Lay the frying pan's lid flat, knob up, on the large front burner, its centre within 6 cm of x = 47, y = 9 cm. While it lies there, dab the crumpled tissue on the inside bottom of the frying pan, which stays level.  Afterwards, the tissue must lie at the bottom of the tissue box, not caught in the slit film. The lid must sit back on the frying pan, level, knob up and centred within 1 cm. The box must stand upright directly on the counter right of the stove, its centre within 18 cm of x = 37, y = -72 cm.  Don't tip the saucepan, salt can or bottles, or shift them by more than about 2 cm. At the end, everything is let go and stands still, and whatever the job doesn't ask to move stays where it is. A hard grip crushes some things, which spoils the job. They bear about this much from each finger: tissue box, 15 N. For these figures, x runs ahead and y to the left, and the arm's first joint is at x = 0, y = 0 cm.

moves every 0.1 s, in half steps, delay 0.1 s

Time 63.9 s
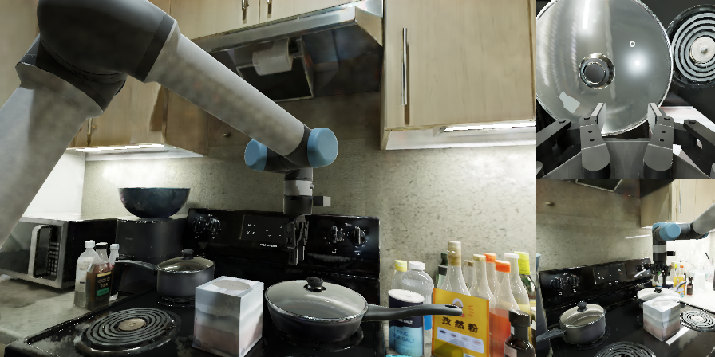C495 R516539420500600499459499409048

R342494421
R336504415
R346512414
R374516427
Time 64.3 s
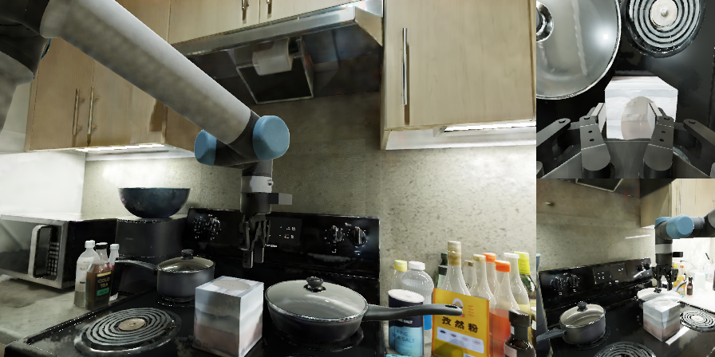C495 R488539405500600499459499409048

R420514451
R465508477
R493502496
hold
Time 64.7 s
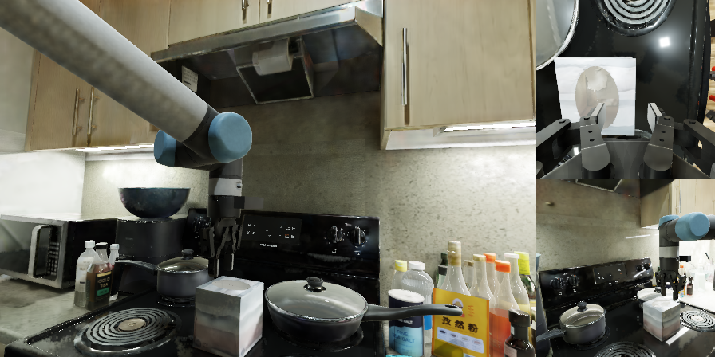C495 R474541397500600499459499409048

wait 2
R503532502
R502592501
R499614497
R499574497
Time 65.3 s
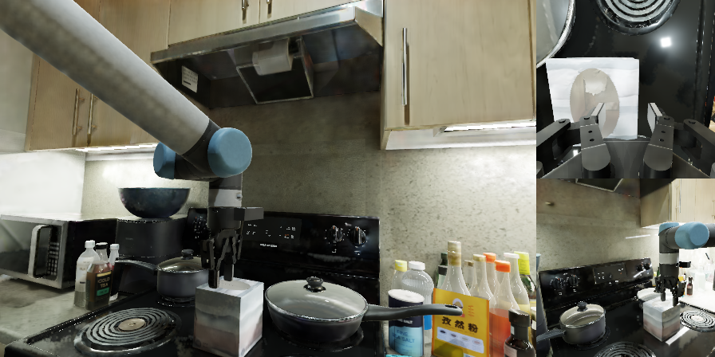C495 R474550397500600500459500409048

R500522500
hold
hold
hold
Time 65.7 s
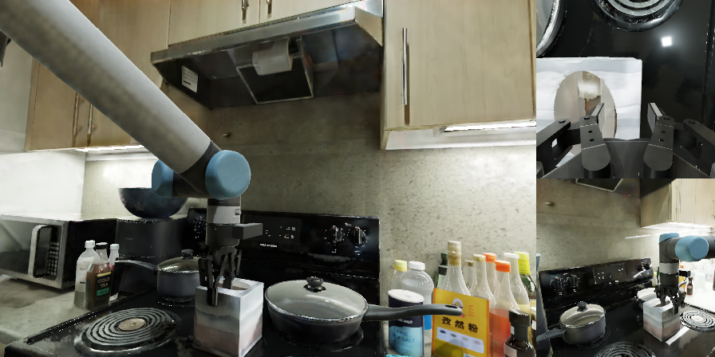C495 R474556397500600500459500409048

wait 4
R501500498500498500477
R501500498500498500477
R500500500500500500478
R500500500500500500492
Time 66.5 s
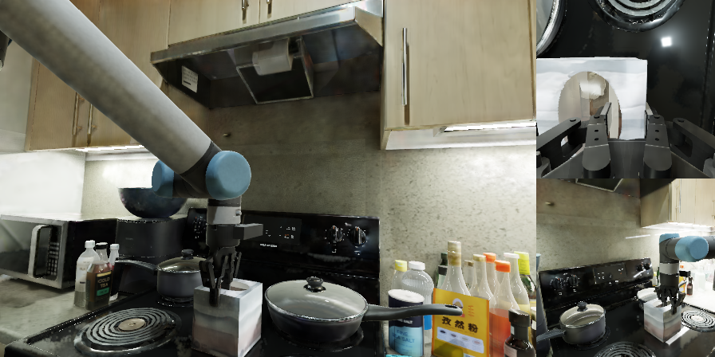C495 R474556397500600500459500409029

hold
hold
hold
hold
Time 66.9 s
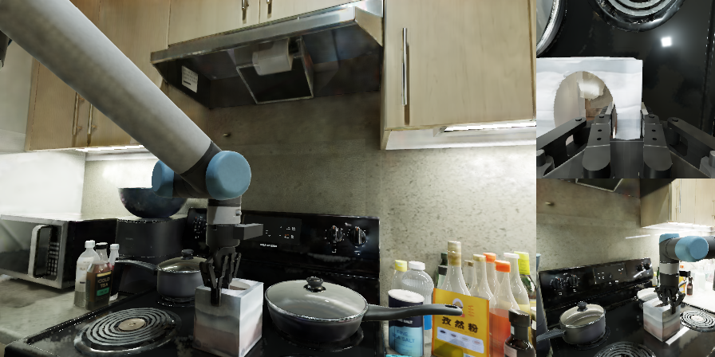C495 R474557397500600500460500409025

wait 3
R500478500
R500456500
R500420500
R500400500
R507386497
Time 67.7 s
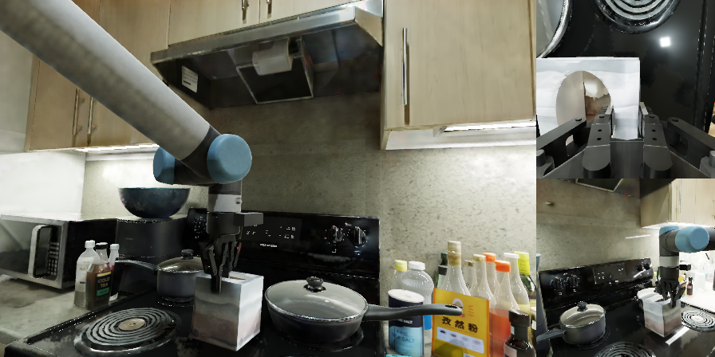C495 R474547397500600499460499409025

R511386493
R536398473
R556412457
R573426445
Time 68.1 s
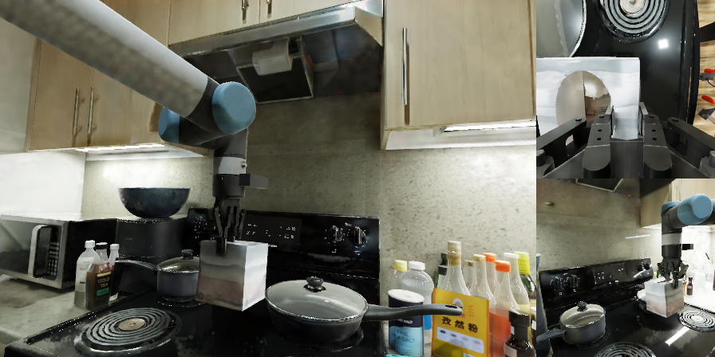C495 R478528394500600499460499409025

R576430444
R573436445
R568438449
R541460469
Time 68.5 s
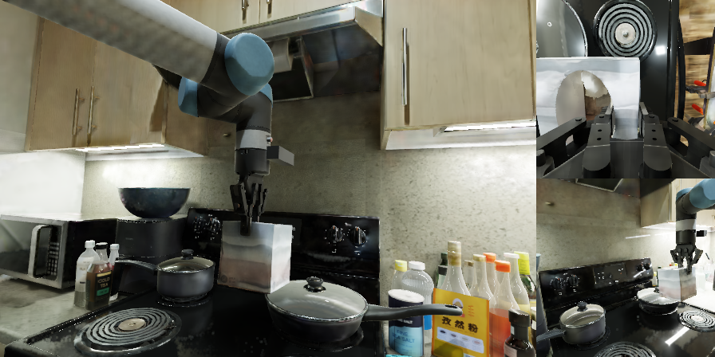C495 R491516384500600499460499409025

R517482487
hold
hold
R516498501
R560498503
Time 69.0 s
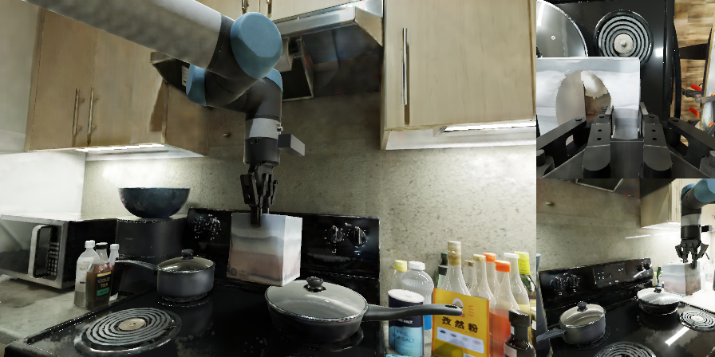C495 R495512381500600499459499409025

R624500503
R686508495
R730522480
R759542458
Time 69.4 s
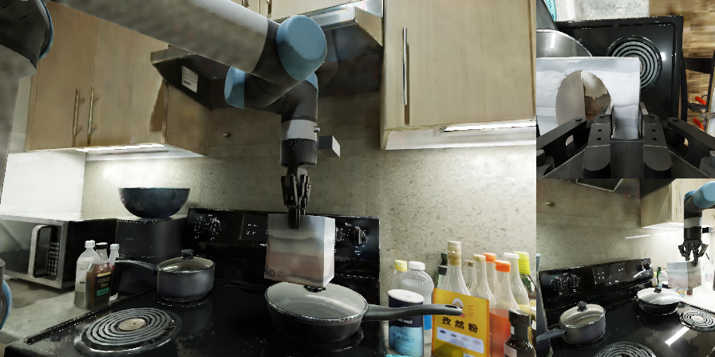C495 R519513381500600500460499409025

R768562436
R763580414
R739590400
R699590399
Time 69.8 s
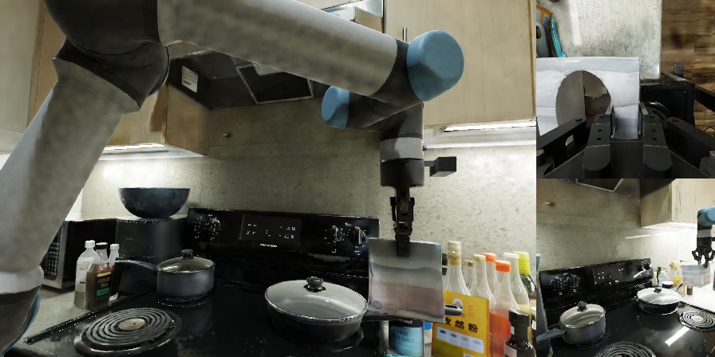C495 R567525369500600500460499409025

R650576413
R594552441
R542524472
R511508493
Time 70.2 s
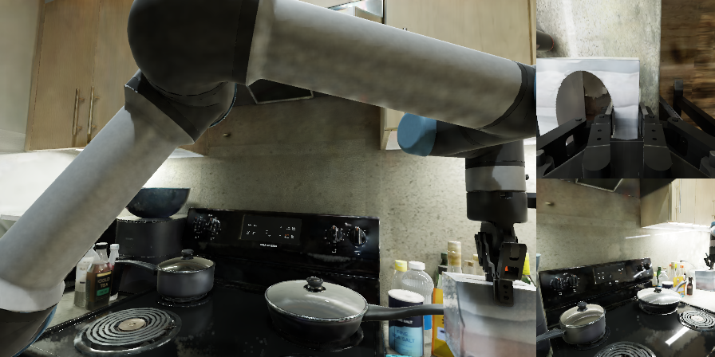C495 R592537354500600500460499409025

hold
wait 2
R504542500
R509628501
R503704499
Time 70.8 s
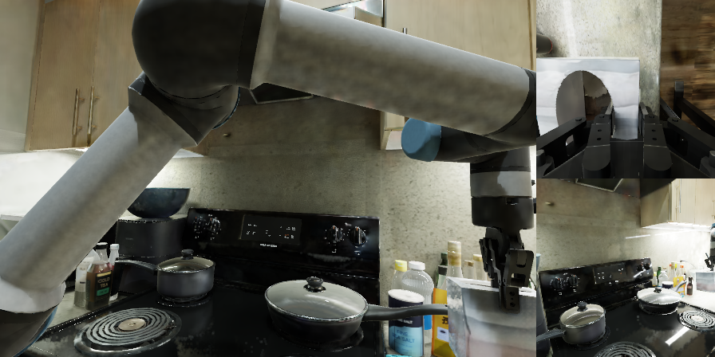C495 R594542354500600500460500409025

R494688498
R491602499
R496530500
R498504499
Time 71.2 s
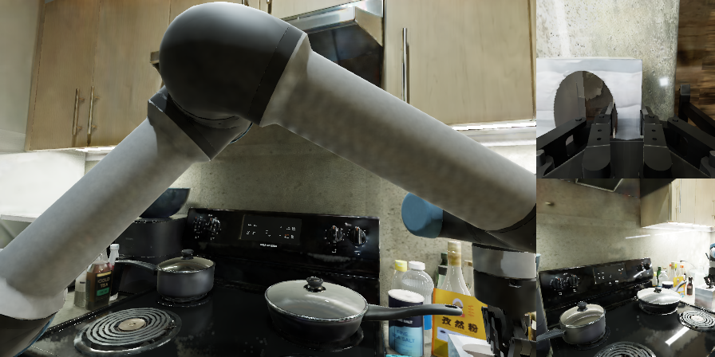C495 R593568354500600500460500409025

hold
hold
hold
R498502499502500501517
R500502500500500500517
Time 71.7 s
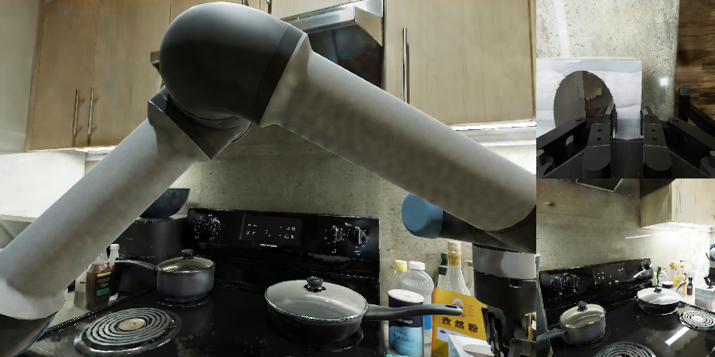C495 R593568354500600500460500409026

R500502500500500500516
R500502500500500500505
hold
hold
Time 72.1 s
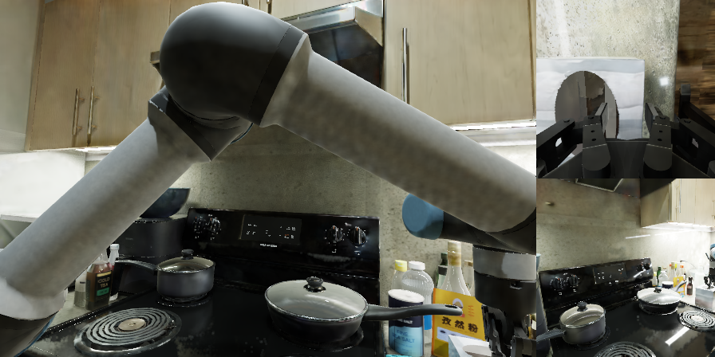C495 R593569354500600500460500409042

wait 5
R500476500
R500452500
R500410500
R502386501
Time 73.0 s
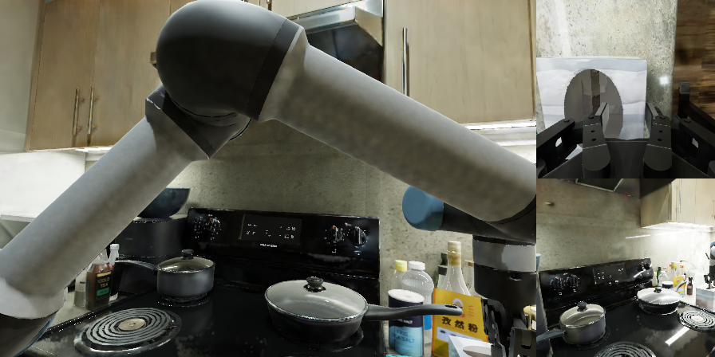C495 R593564354499600500460500409042

R503374499
R503380499
R503422499
R502462501
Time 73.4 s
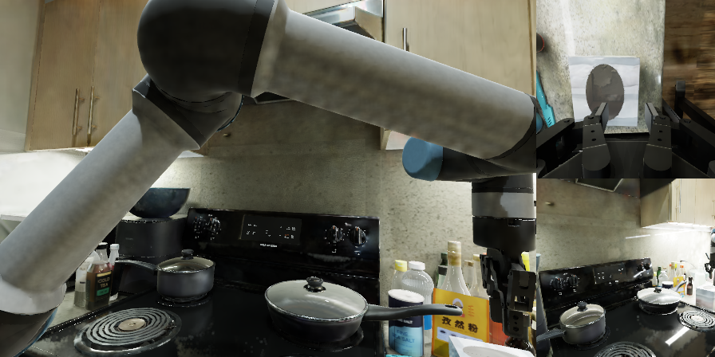C495 R593545354499600500460500409042

R502490501
R502490501
R502490501
R502490501
R502494501
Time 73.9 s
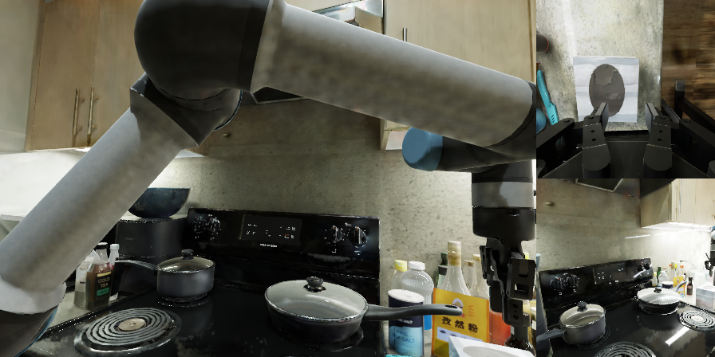C495 R593542354499600500460500409042

R500496500
hold
hold
hold
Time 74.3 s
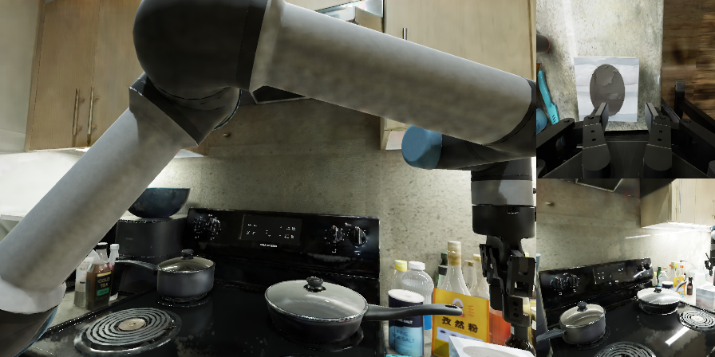C495 R593542354500600500460500409042

hold
hold
hold
hold
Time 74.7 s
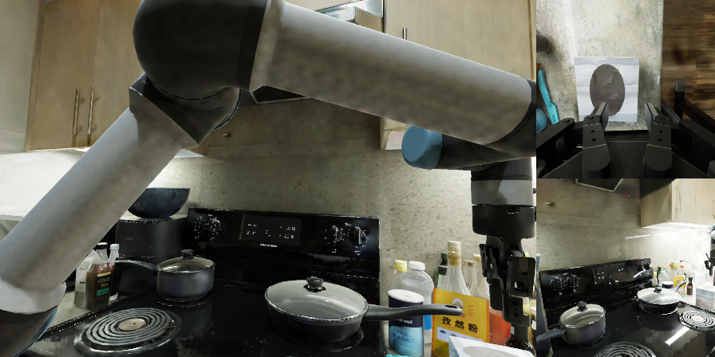C495 R593542354500600500460500409042

hold
hold
hold
hold
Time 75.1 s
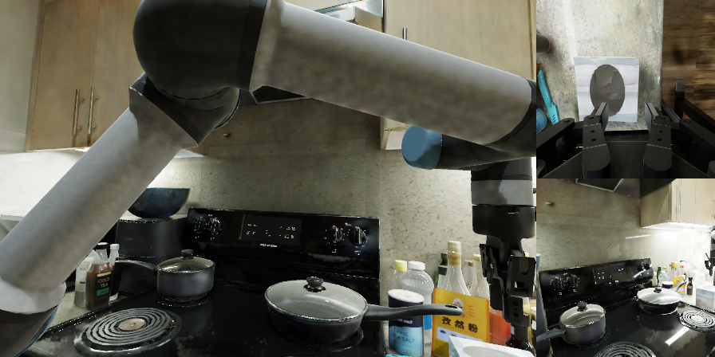C495 R593542354500600500460500409042

hold
hold
hold
hold
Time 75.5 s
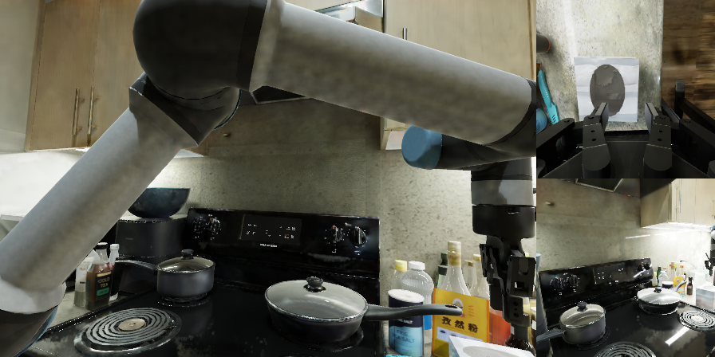C495 R593542354500600500460500409042

done
